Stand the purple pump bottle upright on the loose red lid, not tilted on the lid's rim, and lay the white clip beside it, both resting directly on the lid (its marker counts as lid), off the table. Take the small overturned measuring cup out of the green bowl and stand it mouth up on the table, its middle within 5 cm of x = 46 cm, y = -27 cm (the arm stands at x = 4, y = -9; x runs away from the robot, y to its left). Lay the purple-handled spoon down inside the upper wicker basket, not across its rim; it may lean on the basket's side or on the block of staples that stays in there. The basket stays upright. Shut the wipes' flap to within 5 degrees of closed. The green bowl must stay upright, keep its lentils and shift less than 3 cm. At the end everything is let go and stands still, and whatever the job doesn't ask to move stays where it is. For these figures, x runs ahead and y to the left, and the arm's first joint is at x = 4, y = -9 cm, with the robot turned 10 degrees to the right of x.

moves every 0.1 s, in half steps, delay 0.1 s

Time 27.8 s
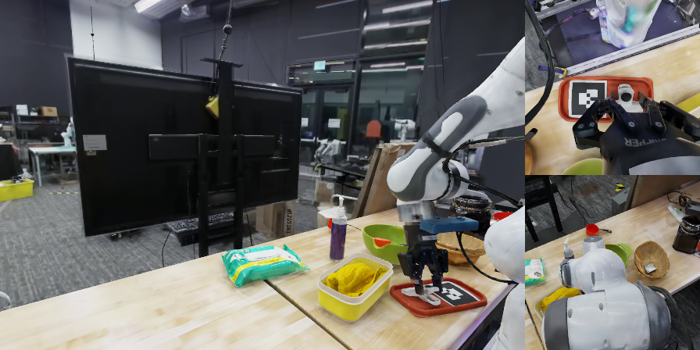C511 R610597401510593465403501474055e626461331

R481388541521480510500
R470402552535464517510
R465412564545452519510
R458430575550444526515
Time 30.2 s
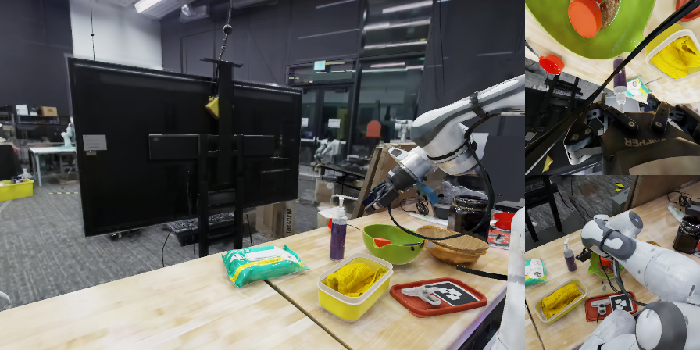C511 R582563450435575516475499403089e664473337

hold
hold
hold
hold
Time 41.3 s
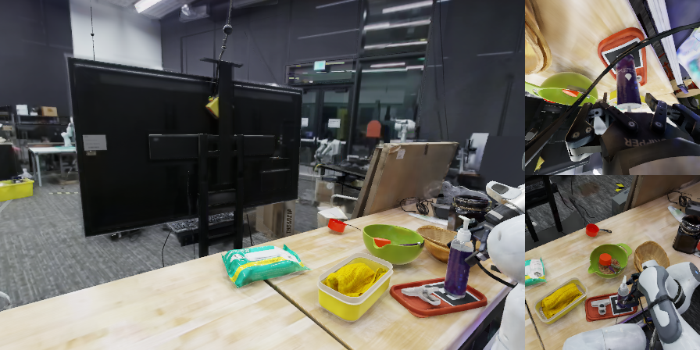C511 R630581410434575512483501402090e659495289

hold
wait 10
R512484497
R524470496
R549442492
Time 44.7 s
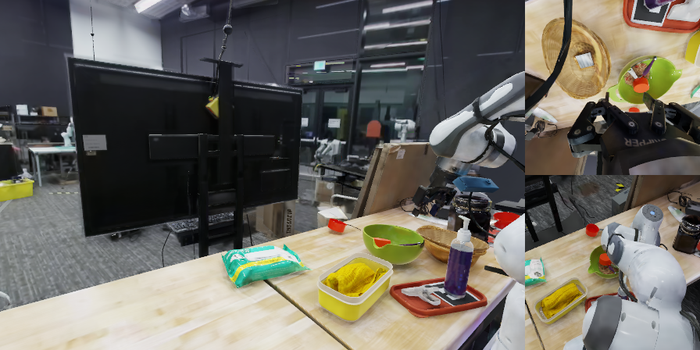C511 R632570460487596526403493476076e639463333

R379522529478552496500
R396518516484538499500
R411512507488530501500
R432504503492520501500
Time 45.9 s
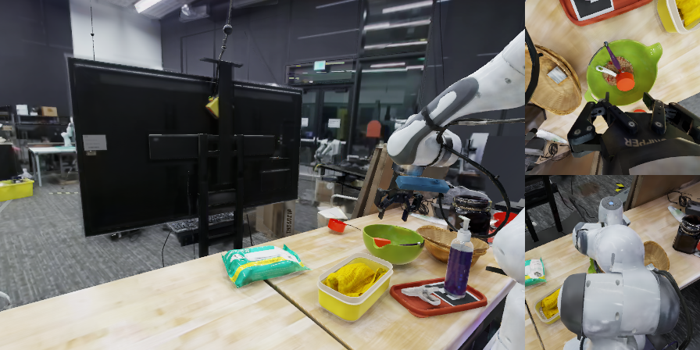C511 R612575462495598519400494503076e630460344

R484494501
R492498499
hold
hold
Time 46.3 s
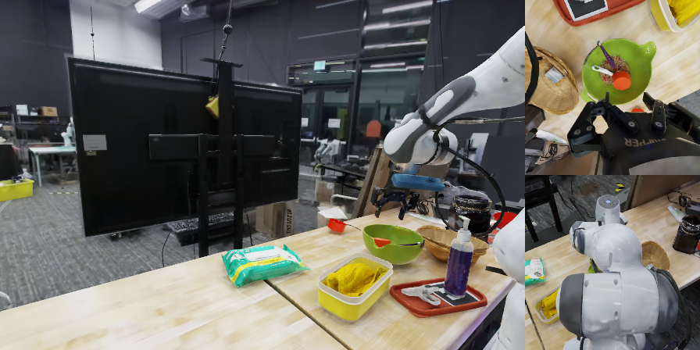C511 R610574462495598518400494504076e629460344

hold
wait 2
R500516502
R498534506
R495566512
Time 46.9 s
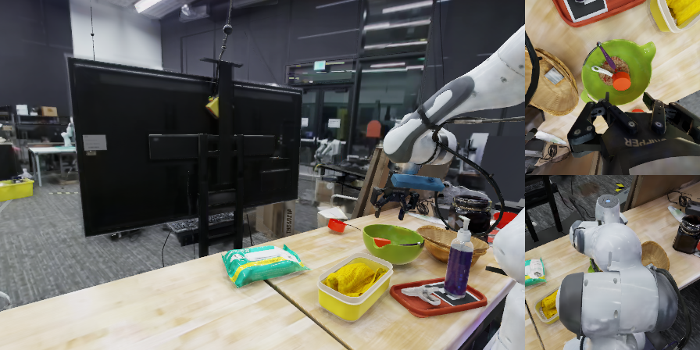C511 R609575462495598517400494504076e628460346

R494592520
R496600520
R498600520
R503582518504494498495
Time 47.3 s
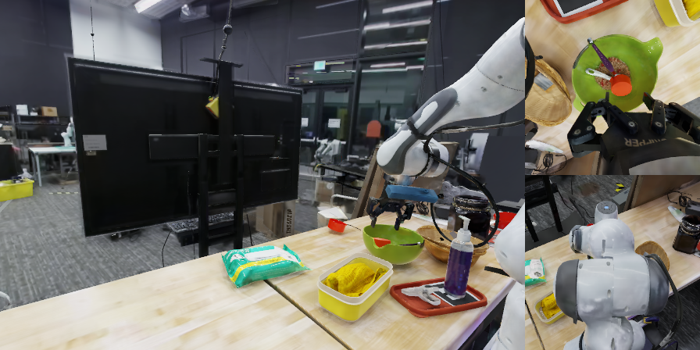C511 R607587464494599516400493506076e625461354

R505568516504494500495
R507550513504494500495
R509536513504496500500
R509520513506496498500
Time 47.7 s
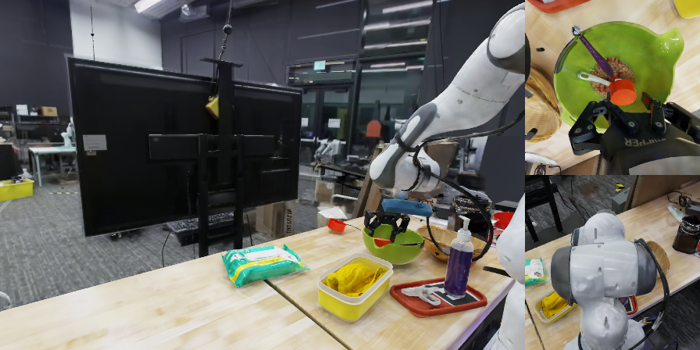C511 R607596465494599515400493506070e621462362

R509508511506496498500
R507502511506494498500
R507500509506496498500
R509498509506496498500
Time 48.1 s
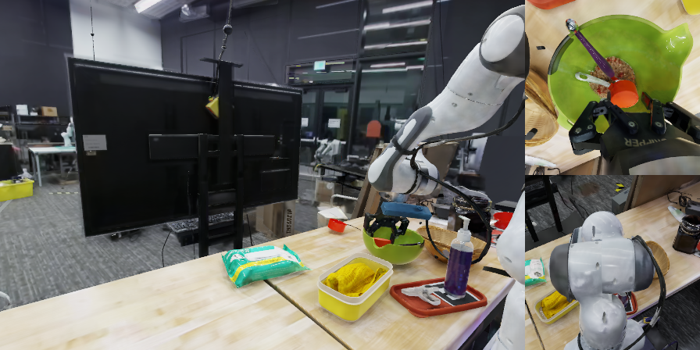C511 R607598465494599515400493506070e620462364

R510500507506496498500
R508500505504496500500
R506502500
R502502496
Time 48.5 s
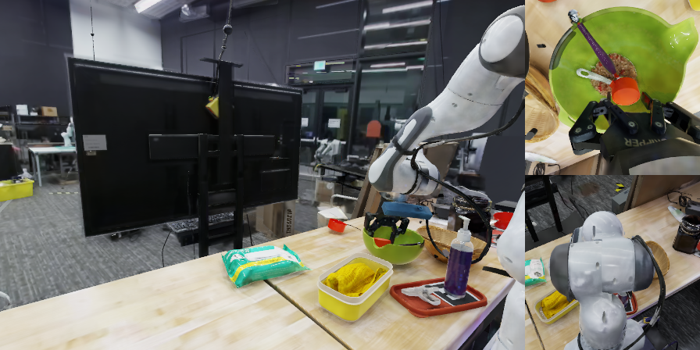C511 R608597467494598517400494504070e620462364

R500502496
R498502494
R498500496
hold
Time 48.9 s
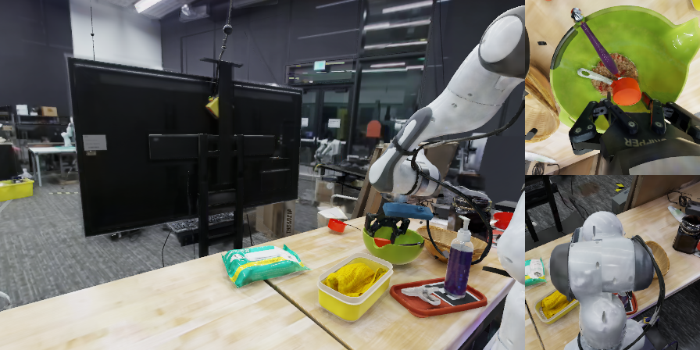C511 R608598466494598517400494504070e620462365

hold
hold
R500498498500500500460
R500498498500500500460
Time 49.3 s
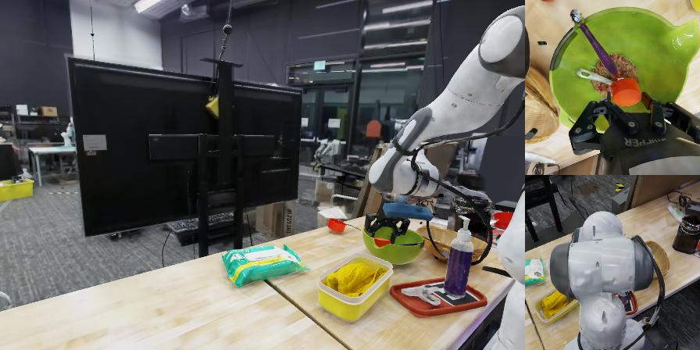C511 R608598466494598517400493504067e620462365

R500498498500500500460
R500498498500500500460
R500498498500500500460
R500498498500500500460
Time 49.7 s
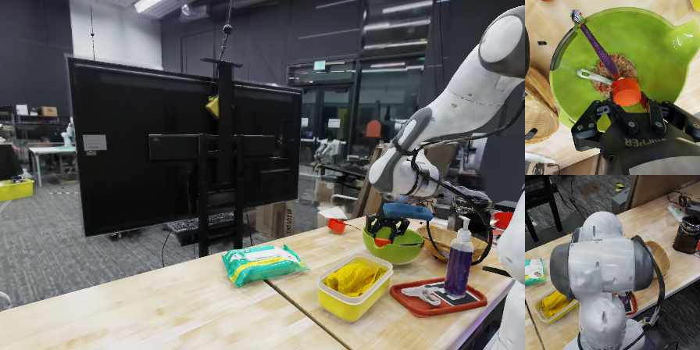C511 R608598466494598517400493504060e620462364

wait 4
R500478500
R500460500
R500416500
R502380496
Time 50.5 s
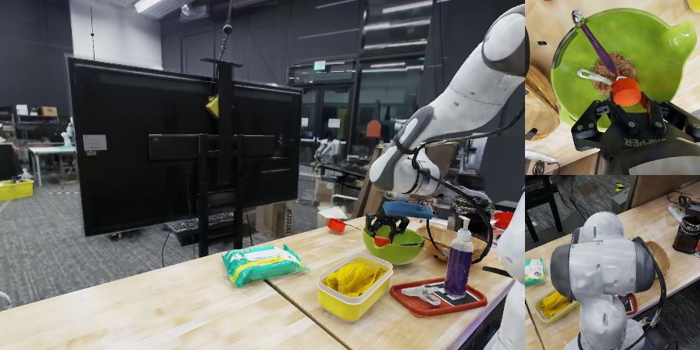C511 R607594467493598518400493503060e622462360

R504350496
R506334496496502498490
R498346494488502499490
R490364493482504499490
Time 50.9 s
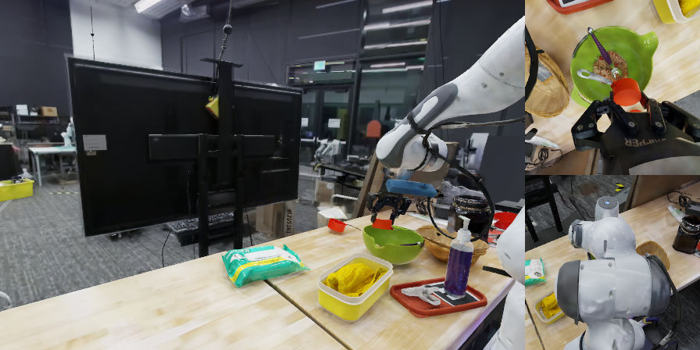C511 R606573466491598517400491501060e627460350

R478402494474502498490
R470430498468502498490
R448472496454502500490
R426500496442502504490
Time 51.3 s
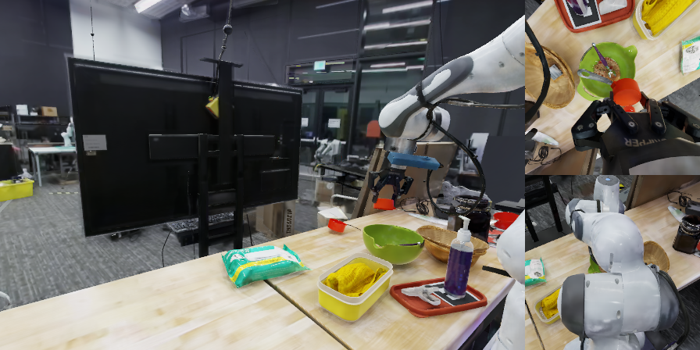C511 R603559462489599504401489501060e628460347

R406526501429500507490
R393544506419496508490
R389558512415492510490
R387568513413490511490
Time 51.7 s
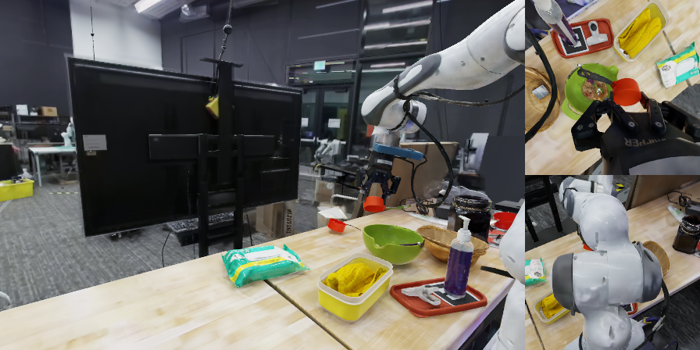C511 R589561456482593469402483505060e619463364

R388578516413490511490
R389586514413490513490
R399588514419490514490
R409586515425490514490
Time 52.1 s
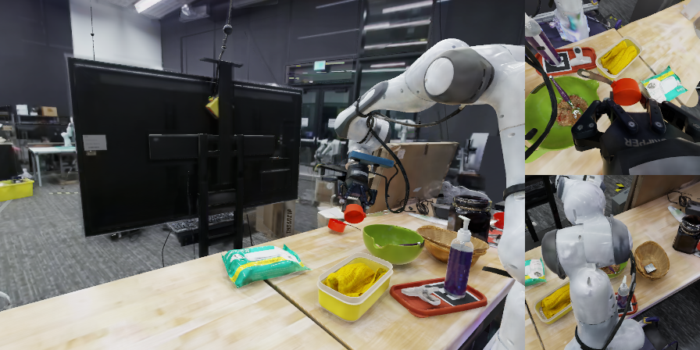C511 R572570453477571433403478510060e606476389

R423598516435492513490
R433608515443494512490
R451616516455496509490
R465616515468496504490
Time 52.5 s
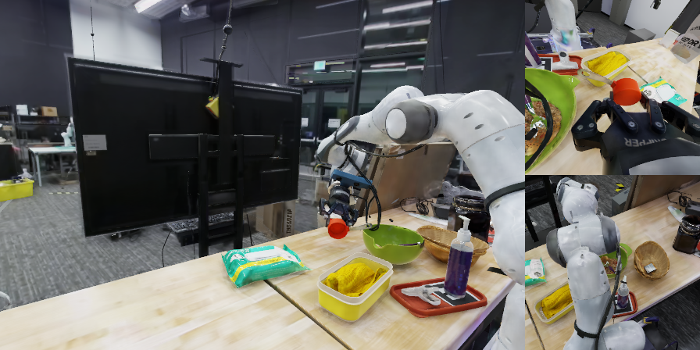C511 R562584452475548416404474513060e600496408

R479602516478498500490
R487584515486500499490
R493558514490500499490
R495542512492500499490
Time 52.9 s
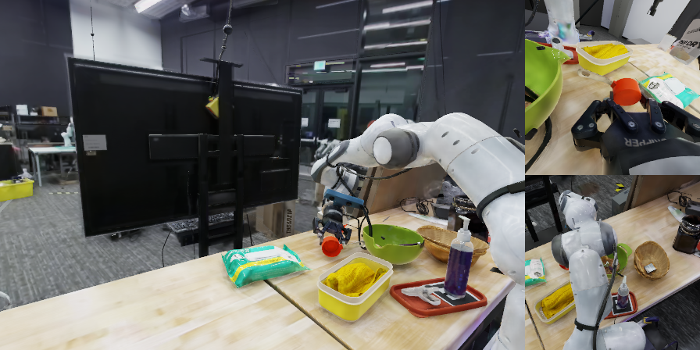C511 R560598453476542412404474514060e598508415

R495528510494502502490
R495518508494502502490
R496514506494502502490
R494512504494502500490
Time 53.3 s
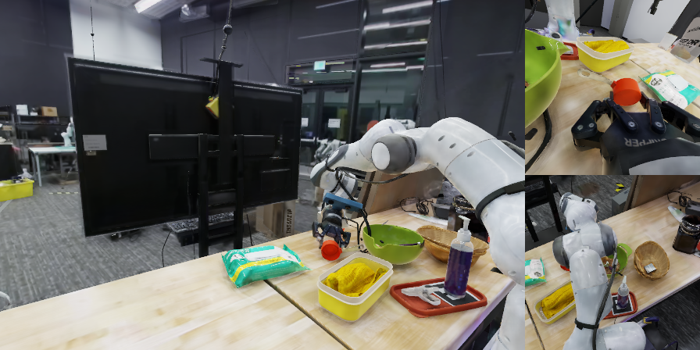C511 R560600454476542412404474514060e598511417

R494514502494500500490
R494514502494500500490
R496512502494502500530
R498510502494502500530
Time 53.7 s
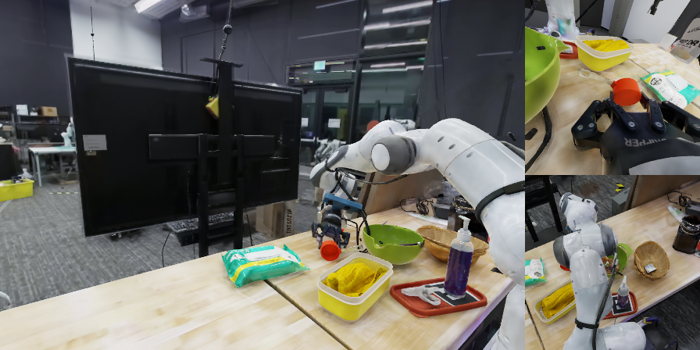C511 R559601454476541412405473513060e598513417

R500506502496502498530
R498502502498502498522
R498498500498500498513
R498494500
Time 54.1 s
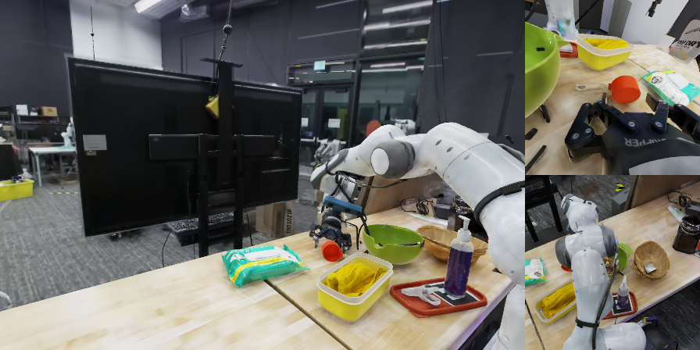C511 R560602454476539411405474515090e599515418

R498494500
hold
hold
hold
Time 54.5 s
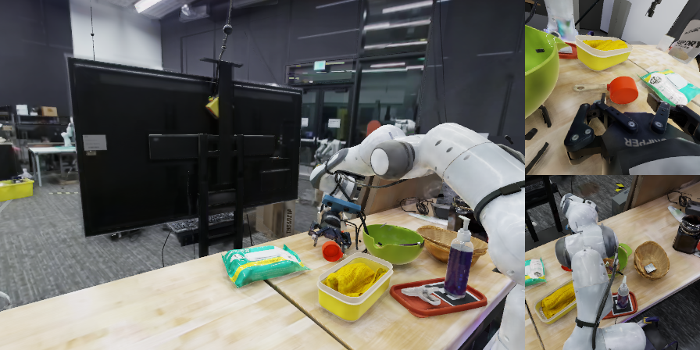C511 R559602454476539411404475515090e599514418

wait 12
R504492500510500497500
R508484505519500493500
R511474511539498485500
R517462511558496478500
R518460503572492471500
R515458489581490470500
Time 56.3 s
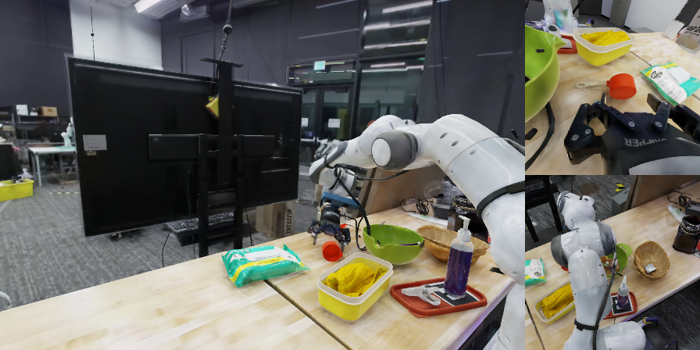C511 R559600459480558421403480510090e596503411

R514464475585490468500
R515472463585492468500
R519480457585494470500
R521484457585494470500
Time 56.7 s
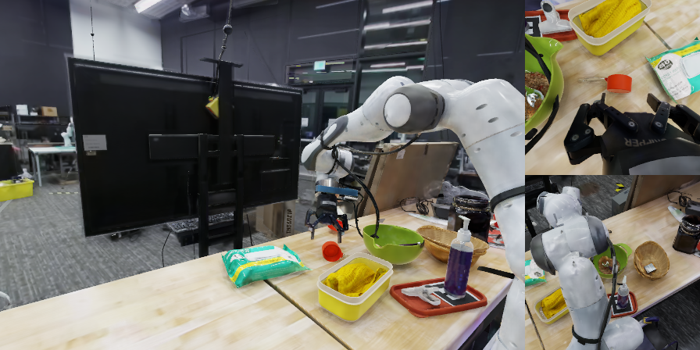C511 R558597459495588452400495501090e595482392

R521486459584492472500
R517486463584492472500
R513486465582490474500
R508486469582490476500
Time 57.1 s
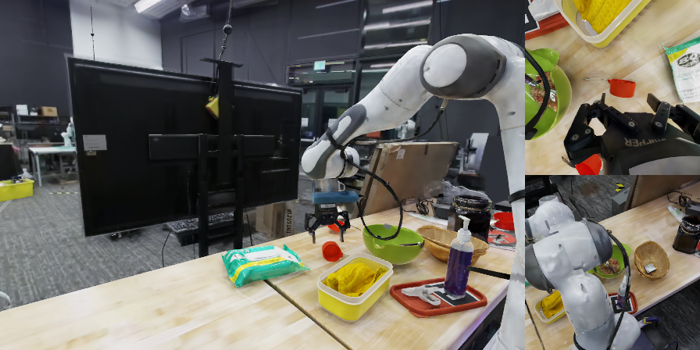C511 R560598457514599492401514499090e599469374

R504486474576490482500
R502488478569490485500
R499492484557492488500
R499498492549492492500
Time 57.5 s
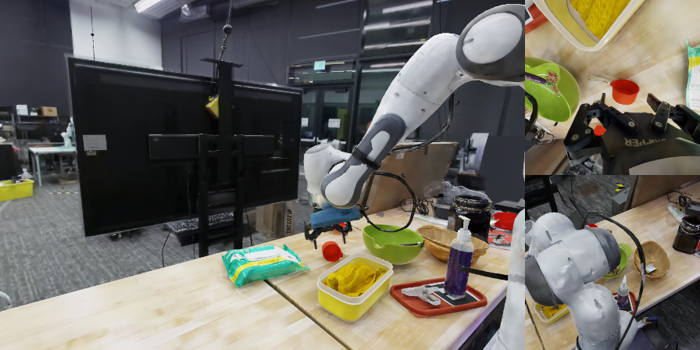C511 R561598453527592528404527503090e604465366

R500504502537494495500
R501510510528494496500
R501514516518494499493
R500518520510494501493
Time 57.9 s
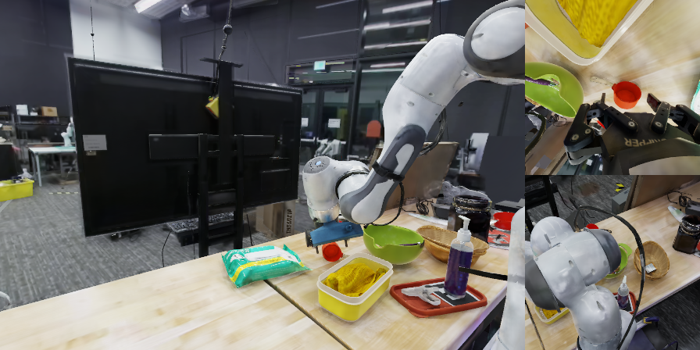C511 R562600453530585542405530507089e604464365

R497514518506494500494
R495506516504494500500
R491500515504494502500
R489496515504494502500
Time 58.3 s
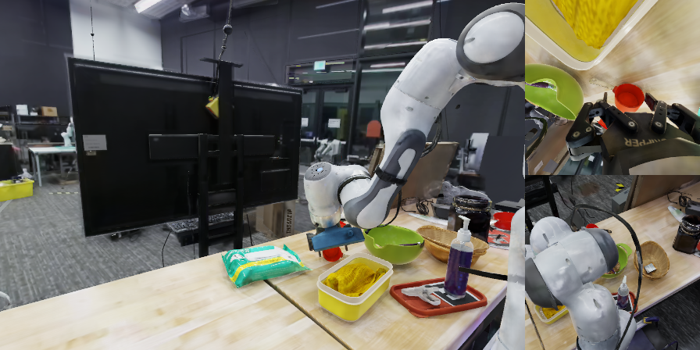C511 R563602453531585543405530508083e602465366

R489494515504494502500
R489494515504492502500
R491496513502494500500
R493496510
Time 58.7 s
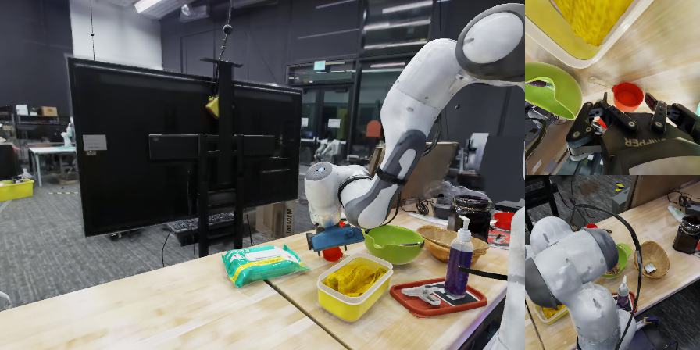C511 R562602454529585544405529506083e602465366

R496498506
R496500504
hold
hold
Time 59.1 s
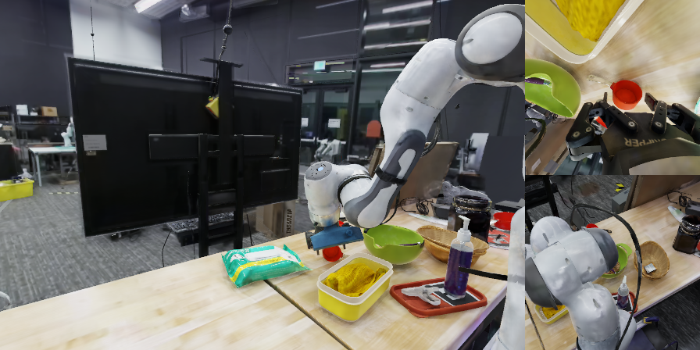C511 R562601455529585545405529506083e602465366

hold
hold
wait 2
R502502500
R502504502
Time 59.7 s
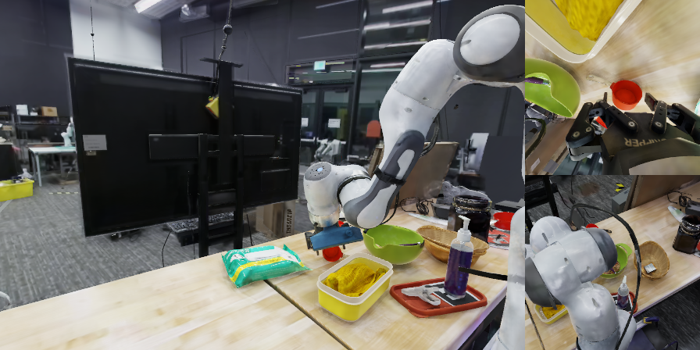C511 R562602455529585545405530505083e602465366

R502504502500500500460
R502504502500500500460
R500504502500500502460
R500502502500500502460
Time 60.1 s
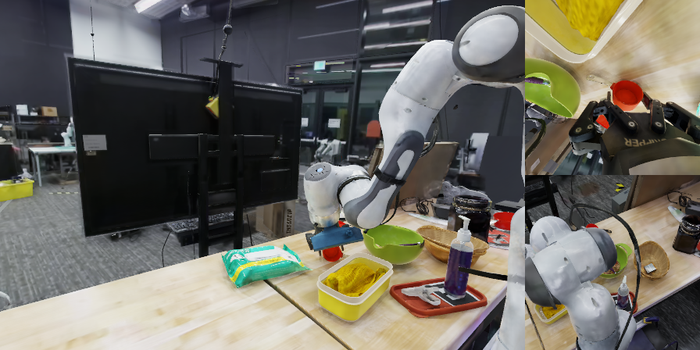C511 R562602455529585545405530505061e602465366

R500502500500500502460
R500502500500500500460
R500502500500500500460
hold
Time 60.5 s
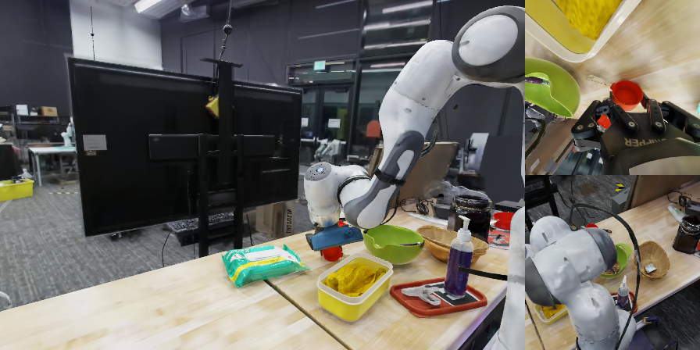C511 R562602456529585545405530505061e602465366

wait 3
R496486498494496498490
R494470496486490493490
R489448489475482488490
R485430481463476485490
R488436471453468486490
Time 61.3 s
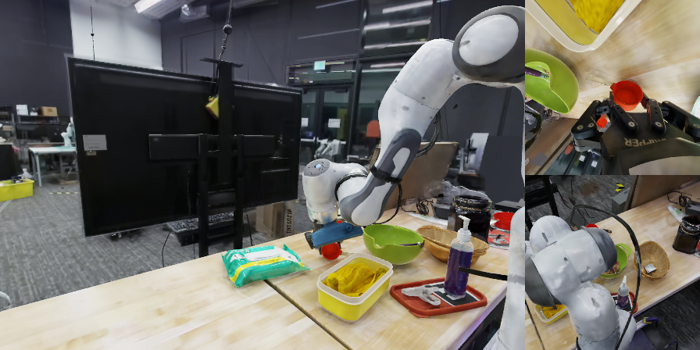C511 R560599456529587540406534495061e602465366

R491450463447462490490
R497470458440456491490
R500482454434454491490
R502490454433452487490
